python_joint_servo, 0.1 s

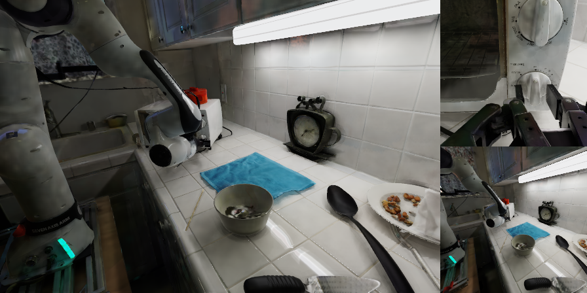R joints 8 8 -11 -150 126 118 19, 542 123 63, 71 67 -24, 69 -73 1, 31. Camera 168 -686 395, 46 80 -38, 85 -53 -8
arm.servo_j([0.135, 0.136, -0.194, -2.613, 2.207, 2.053, 0.339])
arm.gripper.move(0.031)

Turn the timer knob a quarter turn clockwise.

arm.servo_j([0.135, 0.127, -0.195, -2.621, 2.206, 2.054, 0.341])
arm.gripper.move(0.032)
